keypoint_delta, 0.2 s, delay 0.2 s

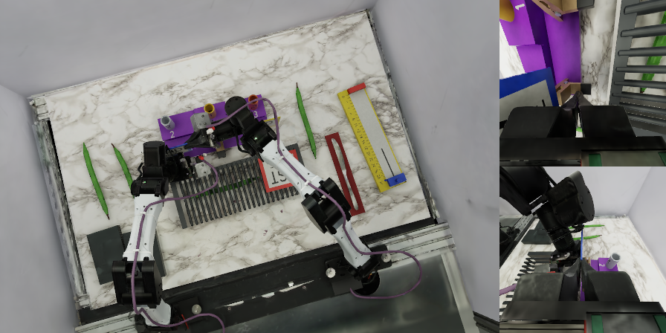R -177 1162 194, -95 11 -30, -30 2 96, 2. L -227 1295 159, 35 85 39, 25 32 -91, 0. Camera 1342, 0 99 11, 100 0 0

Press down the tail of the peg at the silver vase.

R501503505495501512499500504 L501514499501503490502504491
